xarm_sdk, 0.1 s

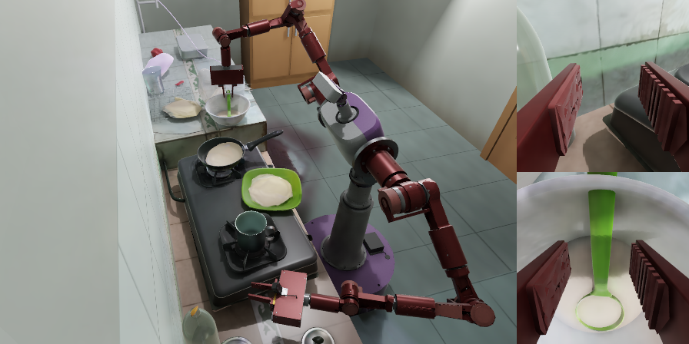R 401 -603 320, -2 -12 -99, -98 17 0, 36. L 537 456 212, 89 -46 -6, -46 -89 -4, 34. Camera 676 1029 1237, -19 -72 -66, -97 26 0
right.set_servo_cartesian([401.3, -603.3, 319.6, -180.0, -7.1, -100.0])
right.set_gripper_position(330)
left.set_servo_cartesian([537.1, 456.0, 212.1, -146.7, -85.6, -60.8])
left.set_gripper_position(311)

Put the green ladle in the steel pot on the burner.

right.set_servo_cartesian([401.1, -604.1, 309.3, -179.9, -5.0, -100.6])
right.set_gripper_position(315)
left.set_servo_cartesian([537.1, 456.0, 212.2, -145.6, -85.6, -61.9])
left.set_gripper_position(315)
